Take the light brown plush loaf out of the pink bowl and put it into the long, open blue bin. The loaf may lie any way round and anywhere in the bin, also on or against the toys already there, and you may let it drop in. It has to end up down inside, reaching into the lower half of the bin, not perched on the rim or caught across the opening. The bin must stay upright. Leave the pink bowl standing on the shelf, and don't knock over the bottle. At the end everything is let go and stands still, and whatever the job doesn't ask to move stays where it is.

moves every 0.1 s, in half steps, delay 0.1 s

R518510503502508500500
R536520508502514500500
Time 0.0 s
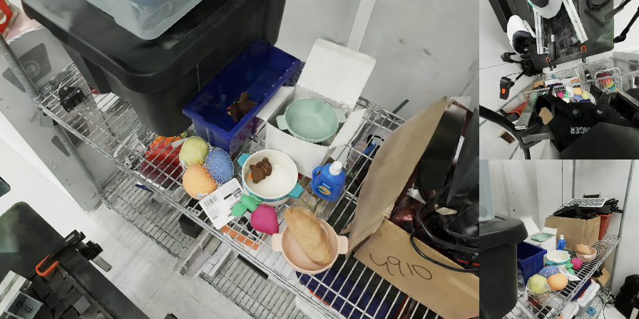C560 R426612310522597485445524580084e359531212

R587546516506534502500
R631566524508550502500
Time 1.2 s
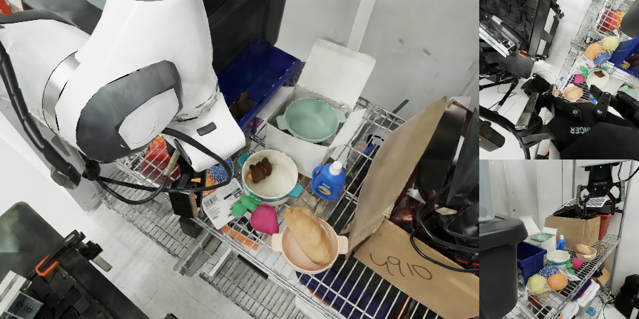C560 R489648321506599491528507596084e408530250

R692620551510574504500
R686622551510572504500
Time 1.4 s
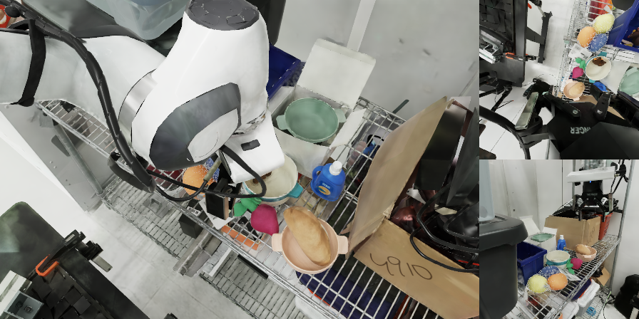C560 R502656324504600494545504589084e420536255

R660616548510564504500
R634608547512558505500
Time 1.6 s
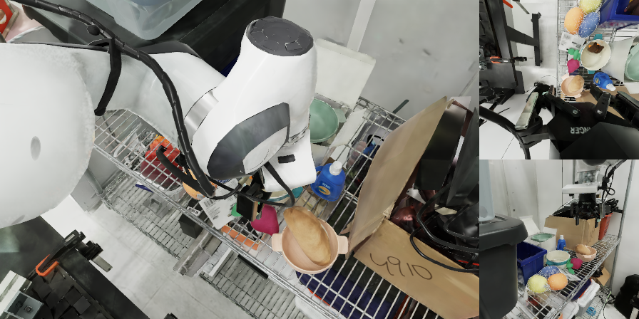C560 R514665326502600495560503580084e430544260

R594584539510544504500
R565562529508532502500
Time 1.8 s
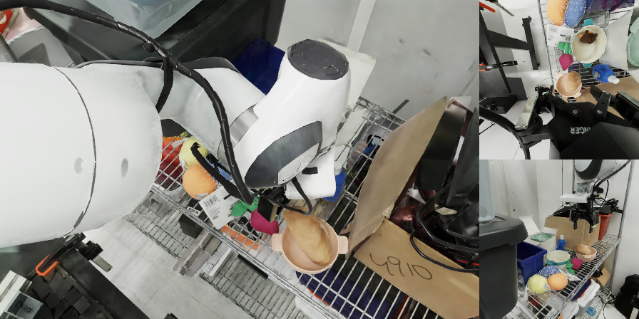C560 R523673328501600497570501572084e438552264

R539532522506520502500
R523510517504512500500
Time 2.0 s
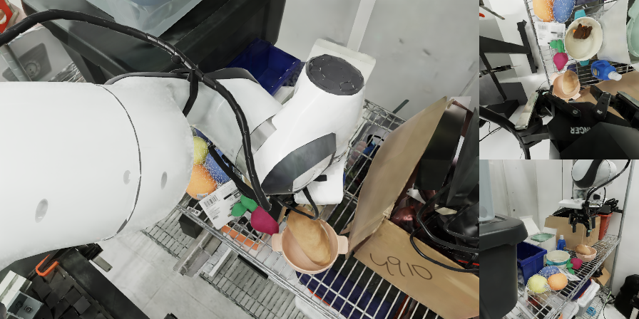C560 R527678329500600499574501567084e442558265

R515498513502508500500
R512494509502506500500
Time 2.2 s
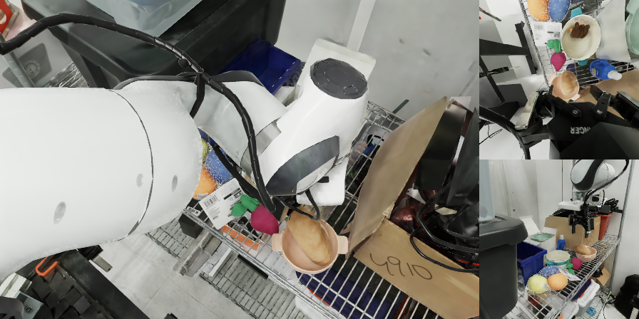C560 R528680330500600499576500565084e443559266

R510496506502506502500
R506498506
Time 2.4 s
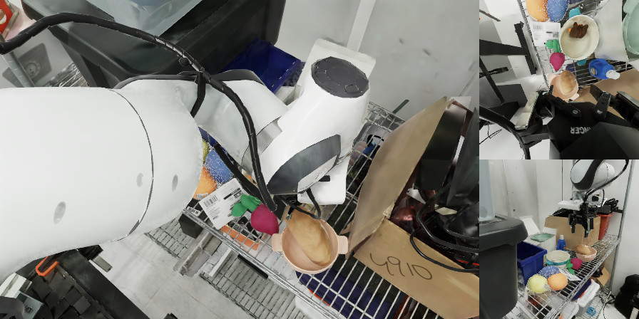C560 R529679330501600500576500565084e443559266

R506500504
hold
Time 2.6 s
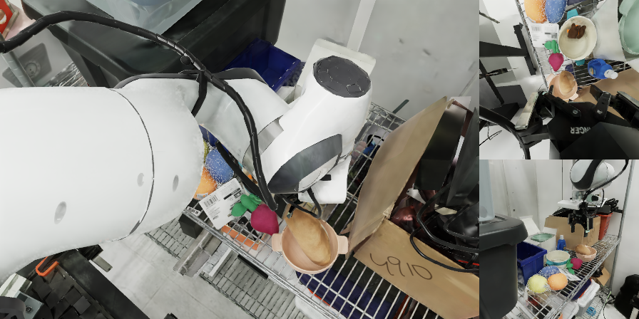C560 R529679331500600500577499564084e443560266

hold
hold
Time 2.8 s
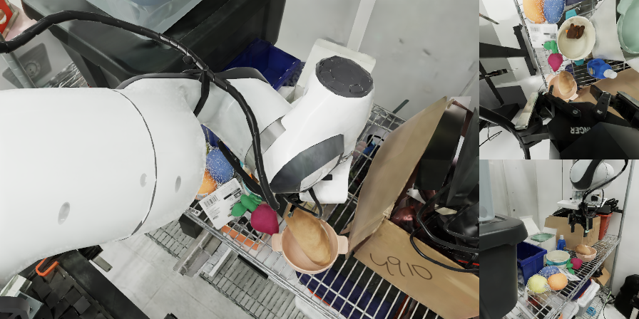C560 R530679331500600501577500563084e443560266

hold
hold
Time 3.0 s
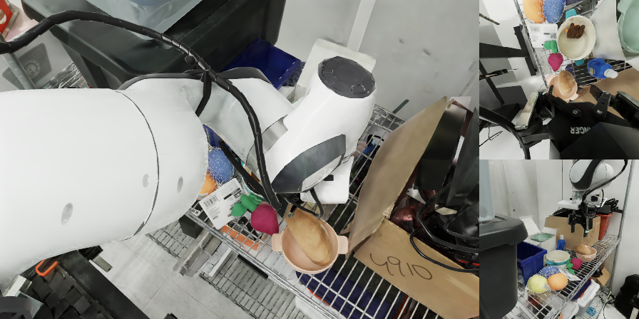C560 R530679331499600500578500563084e443560266

hold
hold
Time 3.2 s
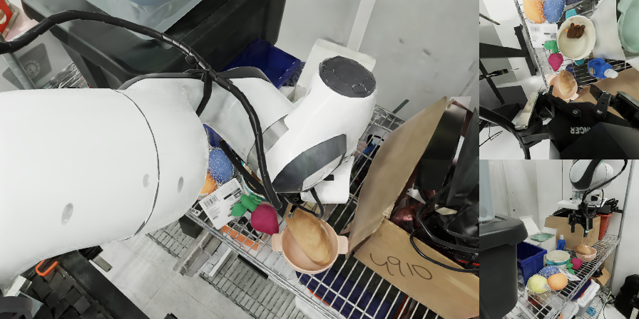C560 R530679331499600500578500563084e444561266

hold
R500512490
R505524480
R505554478500496500500
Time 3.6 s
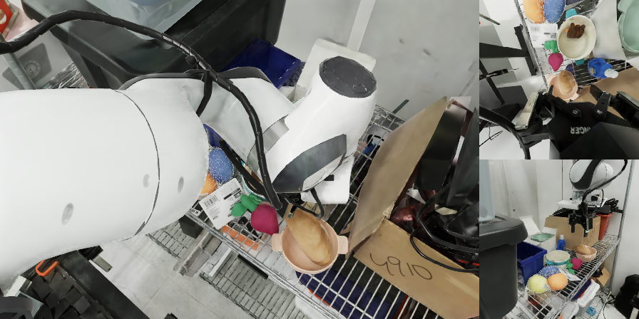C560 R530679331499600500578501563084e444561266

R507578480
R507590488502494498500
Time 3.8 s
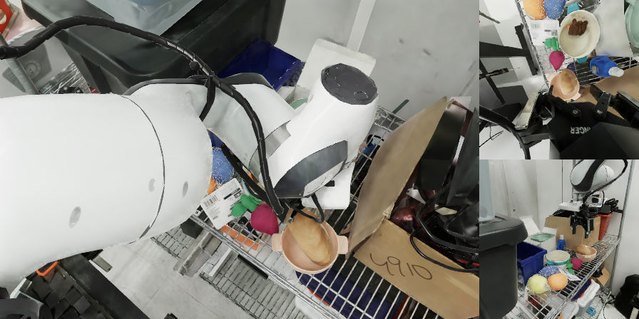C560 R530683329498600499578502562084e444562267

R506592492502492496500
R508580498504492496500
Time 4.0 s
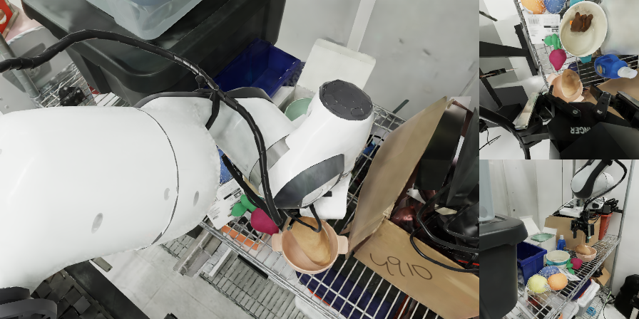C560 R530689328498600499578503562084e446565267

R510566500502492496500
R512550503502492496500
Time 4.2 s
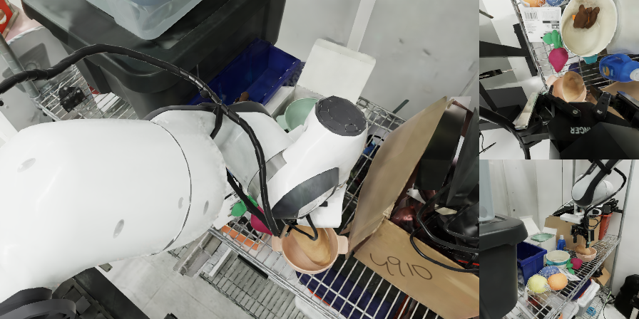C560 R529696327497600499578503562084e448568268

R514540505502492494500
R514528505502492494500
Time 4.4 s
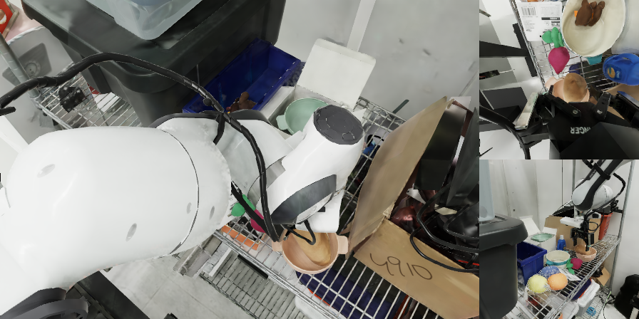C560 R529700327497600499578503562084e449570269

R512520503502492494500
R512512503502492494460
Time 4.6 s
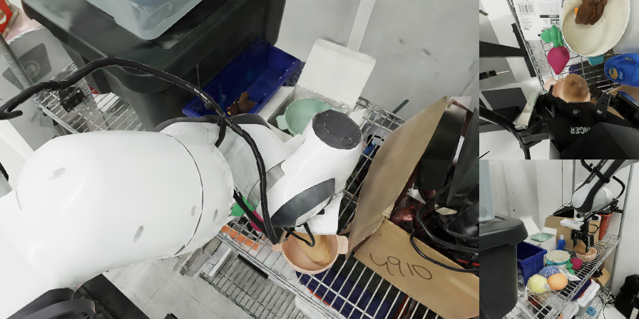C560 R529702327497600499578503562084e449572269

R512506503502494494460
R512504503502494494460
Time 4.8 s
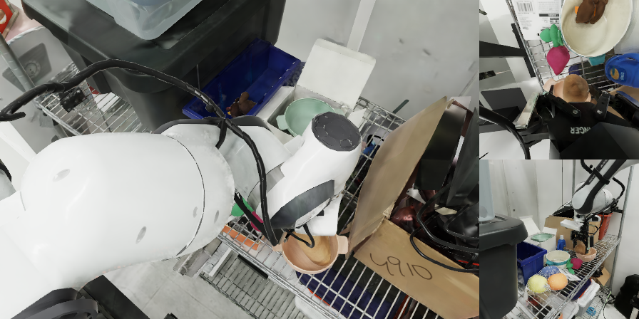C560 R529703327497600499578502562078e449572269

R510502502502494496460
R510504502502494496460
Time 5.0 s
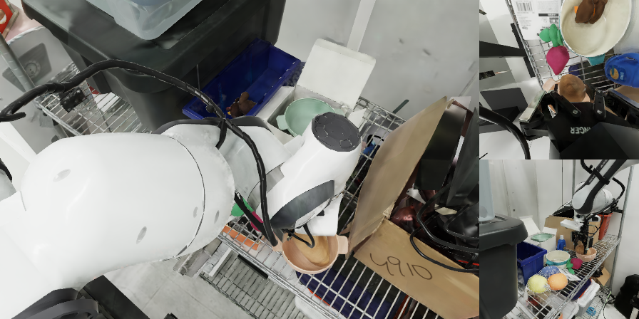C560 R530703327498600500578502562061e449572269

R510504502500494496460
R508504500500494496460
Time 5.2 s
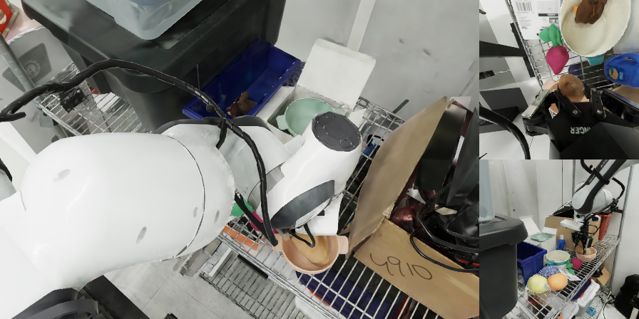C560 R530702327498600500578502563051e449572269

R506504500500494496460
R504502498500496498460
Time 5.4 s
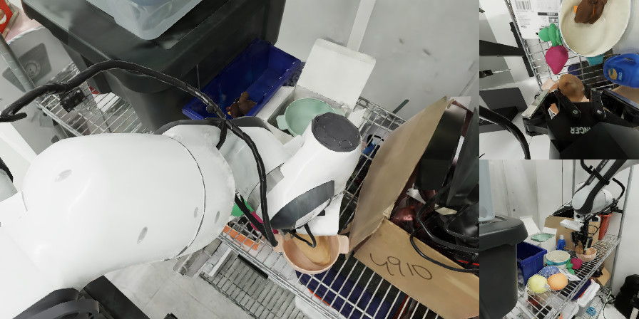C560 R530703328499600500577501564051e449572269

hold
hold
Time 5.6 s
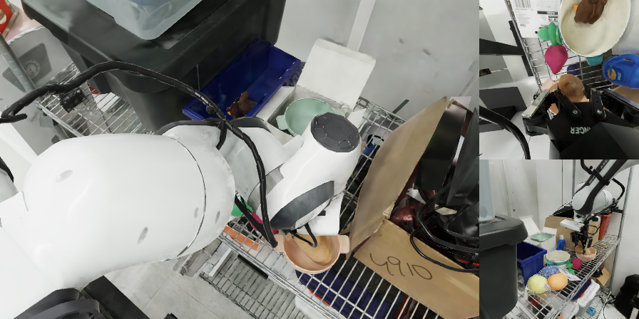C560 R531703328499600500576500565051e450572269

hold
hold
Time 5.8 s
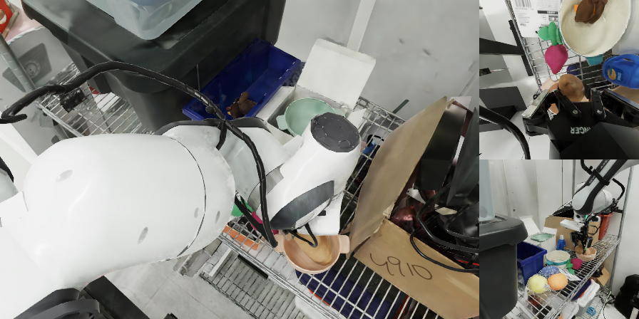C560 R531703328500600500576500565051e450572269

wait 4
R498490498
R498476498
R498438500
R496400502
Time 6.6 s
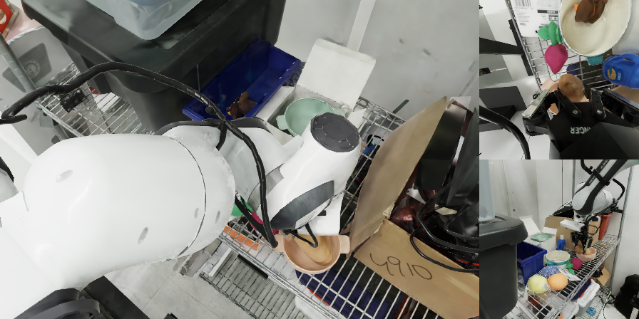C560 R531702328500600500576500565051e449572269

R490356510506506504490
R479324515510510508490
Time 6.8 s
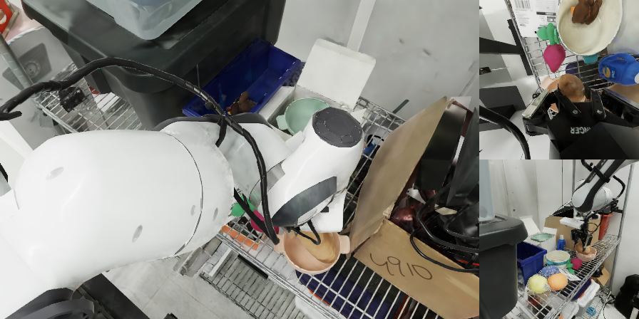C560 R533698328501600501576499565051e449570269

R464312534519518515490
R448314550527524521490
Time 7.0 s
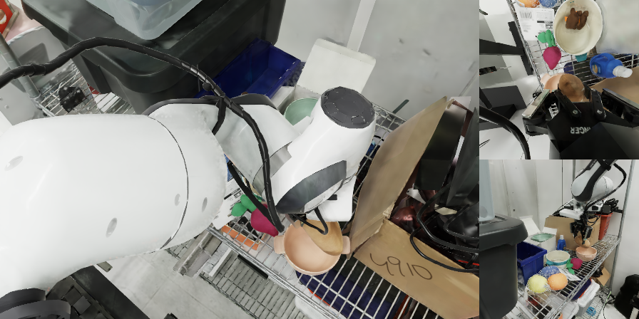C560 R534686330501600503577498563051e446565267

R432336575531526524490
R423358594533528526490
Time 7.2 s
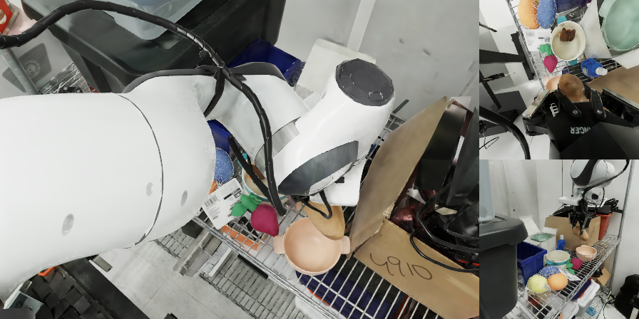C560 R533673334498600510581496559051e444560265

R414392618533530526490
R411416634533532526490
